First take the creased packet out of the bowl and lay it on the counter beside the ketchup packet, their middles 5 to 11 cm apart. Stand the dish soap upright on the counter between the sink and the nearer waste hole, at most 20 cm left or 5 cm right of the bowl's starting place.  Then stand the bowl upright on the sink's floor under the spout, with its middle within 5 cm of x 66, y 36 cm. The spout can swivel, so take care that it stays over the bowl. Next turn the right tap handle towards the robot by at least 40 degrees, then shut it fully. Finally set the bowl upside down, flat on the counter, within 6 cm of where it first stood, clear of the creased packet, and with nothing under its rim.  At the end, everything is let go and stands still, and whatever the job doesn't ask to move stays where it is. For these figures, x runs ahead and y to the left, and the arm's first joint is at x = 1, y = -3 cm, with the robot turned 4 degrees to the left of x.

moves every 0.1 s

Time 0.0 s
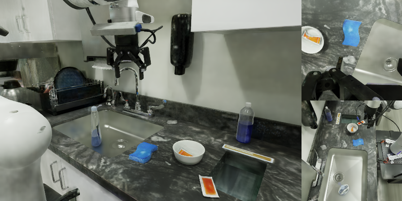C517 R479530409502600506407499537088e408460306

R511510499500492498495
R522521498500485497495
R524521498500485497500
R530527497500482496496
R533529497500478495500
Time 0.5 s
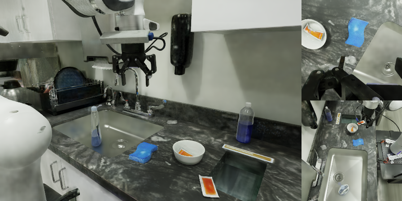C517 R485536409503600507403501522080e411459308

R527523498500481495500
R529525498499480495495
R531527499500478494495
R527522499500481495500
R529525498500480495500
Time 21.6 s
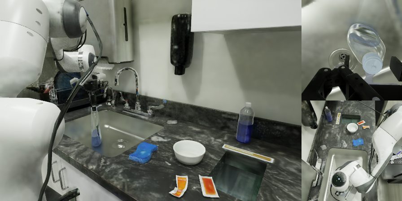C517 R414588504500600500460500591069e425480392

hold
R499502501
R500502502
R500501502
R500501502
R500501502500500501460
R500501502500500501460
R500501502500500501460
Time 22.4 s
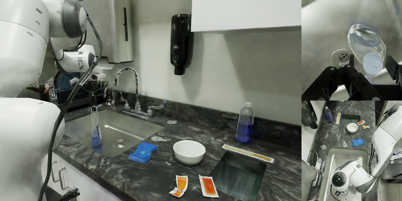C517 R414588504500600500460500591050e425480392

R500501502500500501460
R499501502500500501460
R500501501499500501466
R500501501499500501469
R500501501499500501469
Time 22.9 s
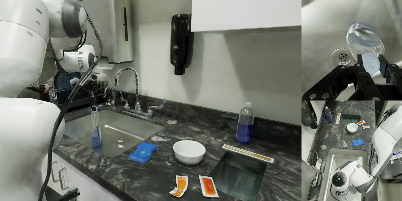C517 R414588504500600500460500592031e425480392

R499501501499500501469
hold
hold
R499501499
R499501499
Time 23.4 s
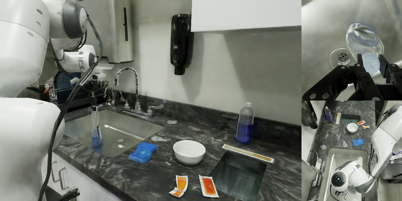C517 R414588505500600500460500592031e425480392

R500477498
R501453497
R507430496500498500490
R513413494501497500490
R511427492501497500490
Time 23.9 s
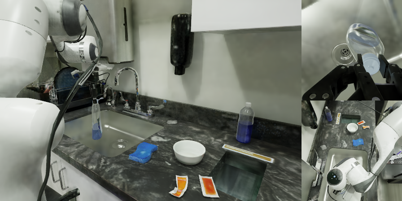C517 R417574505500600498460502591031e425478390

R515427488501496501490
R519429485501495501490
R531429481501494500490
R541428478501494500490
R545442476501494500490
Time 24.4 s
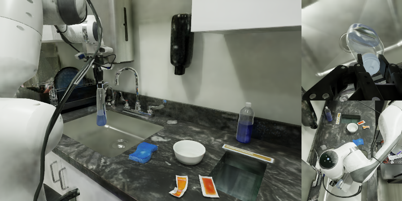C517 R428552501500600498455502589031e428472383

R545457476501495500490
R543470476501495500490
R531481480501496500490
R531486479501496500490
R533489476501496500490
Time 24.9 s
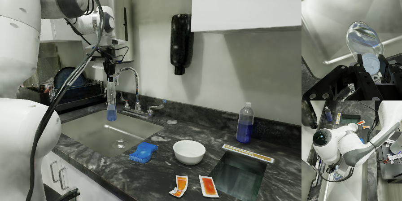C517 R444546497500600498451501587031e432469379

R538489474501496500490
R532488476502496500490
R533487476502496500490
R534487476502496499490
R538488475503496499490
